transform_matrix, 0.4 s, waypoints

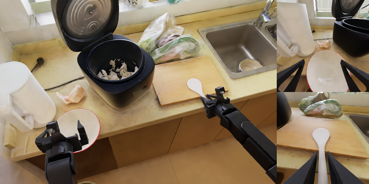R 486 -343 27, 91 11 -40, 13 -99 3, 28. L 449 239 146, 94 1 -34, 1 -100 -1, 99. Camera 113 71 773, 54 -15 -83, -27 -96 0
right matrix: 0.398 0.128 0.908 0.486 0.076 -0.991 0.106 -0.343 0.914 0.027 -0.404 0.027; gripper: 0.028
left matrix: 0.345 0.005 0.939 0.449 -0.005 -1.000 0.007 0.239 0.939 -0.007 -0.345 0.146; gripper: 0.099

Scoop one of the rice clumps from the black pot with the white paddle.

right matrix: 0.397 0.128 0.909 0.486 0.076 -0.991 0.106 -0.343 0.914 0.027 -0.404 0.027; gripper: 0.000
left matrix: 0.345 0.006 0.939 0.449 -0.004 -1.000 0.008 0.239 0.939 -0.006 -0.345 0.146
